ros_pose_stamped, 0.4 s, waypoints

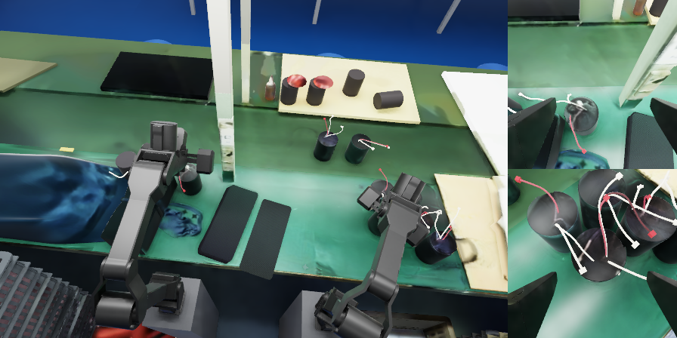R 273 -388 150, 42 -37 -83, -66 -75 0, 85. L 348 218 261, 74 -2 -68, -2 -100 0, 86. Camera -126 -8 934, 55 4 -83, 10 -100 2
right_pose: {position: {x: 0.2728, y: -0.3879, z: 0.1499}, orientation: {x: 0.895, y: -0.338, z: 0.274, w: 0.102}}
right_gripper: {position: 0.0854}
left_pose: {position: {x: 0.3476, y: 0.2175, z: 0.2607}, orientation: {x: 0.916, y: -0.011, z: 0.402, w: 0.005}}
left_gripper: {position: 0.0860}

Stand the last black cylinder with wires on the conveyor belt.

right_pose: {position: {x: 0.2775, y: -0.3905, z: 0.1318}, orientation: {x: 0.894, y: -0.336, z: 0.278, w: 0.105}}
right_gripper: {position: 0.0860}
left_pose: {position: {x: 0.3476, y: 0.2175, z: 0.2606}, orientation: {x: 0.916, y: -0.010, z: 0.402, w: 0.005}}
